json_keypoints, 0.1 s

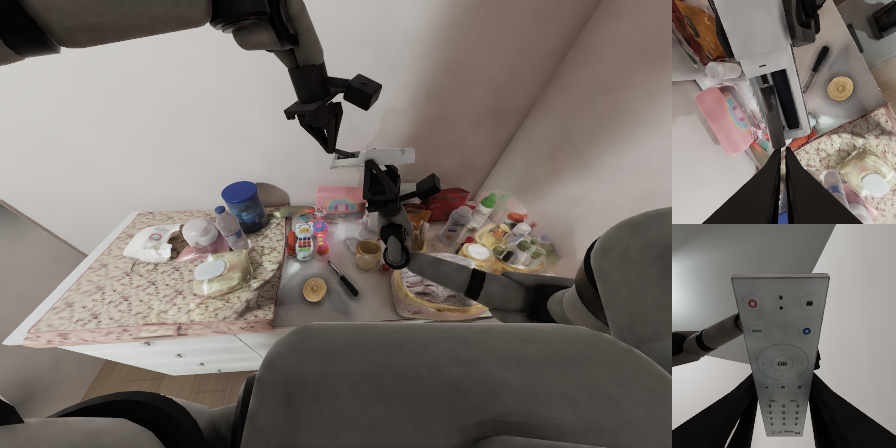R 420 -10 417, 5 43 90, 96 -26 7, 37. L 446 73 429, 4 -25 -97, -86 49 -17, 3. Base. Camera 65 60 604, 70 0 -72, 0 -100 1
{"right": {"points": [413.5, -61.8, 308.8, 392.2, -2.8, 414.9, 446.8, -17.4, 418.8]}, "left": {"points": [440.8, 102.6, 545.3, 436.2, 78.4, 427.3, 456.2, 66.9, 431.2]}, "base": [0.0, 0.0, 0.000]}

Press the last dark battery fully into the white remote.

{"right": {"points": [412.6, -59.7, 309.3, 409.6, -5.4, 416.7, 429.0, -10.5, 418.0]}, "left": {"points": [440.6, 107.2, 546.2, 429.1, 87.5, 426.6, 465.4, 67.6, 433.8]}}
